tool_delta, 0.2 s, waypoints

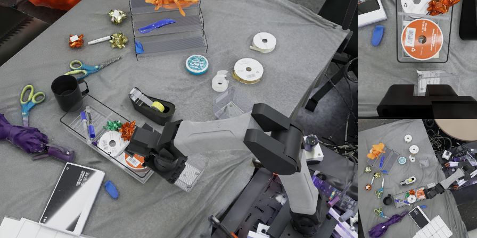R -9 1074 483, -11 97 21, 56 -12 82, 1. Camera 1151, 0 85 53, 100 0 0

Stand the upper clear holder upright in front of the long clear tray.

R503497503498503502499
